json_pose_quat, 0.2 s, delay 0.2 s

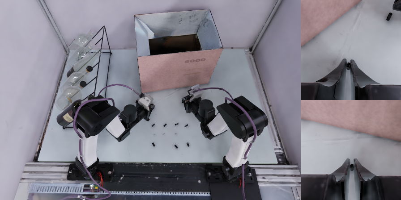R 361 -129 51, 87 44 -21, 45 -89 -1, 7. L 327 32 37, 76 -62 -20, -64 -77 0, 7. Camera -183 9 954, 51 3 -86, 2 -100 -3
{"right": {"position": [0.361, -0.129, 0.051], "rotation": [0.149, -0.756, -0.179, -0.612], "gripper": 0.007}, "left": {"position": [0.327, 0.032, 0.037], "rotation": [0.212, 0.730, -0.263, 0.594], "gripper": 0.007}}

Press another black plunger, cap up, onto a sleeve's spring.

{"right": {"position": [0.351, -0.110, 0.068], "rotation": [0.202, -0.783, -0.311, -0.499], "gripper": 0.008}, "left": {"position": [0.301, 0.061, 0.073], "rotation": [0.176, 0.767, -0.242, 0.568], "gripper": 0.008}}
